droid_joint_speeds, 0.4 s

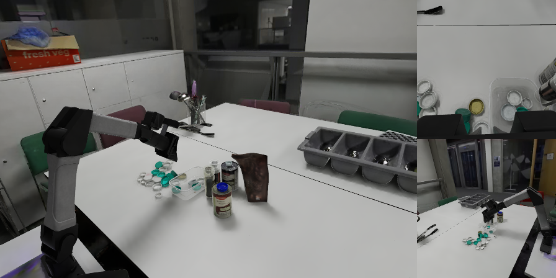R joints 14 111 81 -11 7 7, 502 105 136, 76 6 -64, 6 -100 -1, 16. Camera -49 -652 640, 65 64 -41, 68 -73 -6

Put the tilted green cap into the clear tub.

[0.07, 0.04, -0.25, 0.24, -0.06, -0.02, 0.77]
